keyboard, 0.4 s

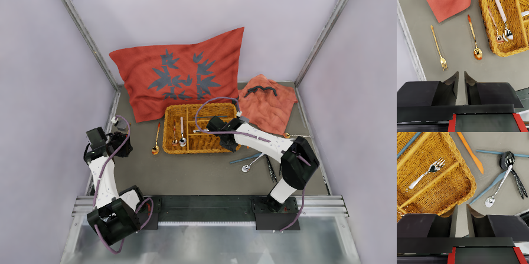R 118 856 419, 25 87 43, 85 2 -53, 22. L -355 825 402, 19 71 68, 96 -1 -26, 15. Camera 963, -3 86 50, 100 4 0

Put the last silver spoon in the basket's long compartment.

R> d40 f4 s18 k1 e6 x1
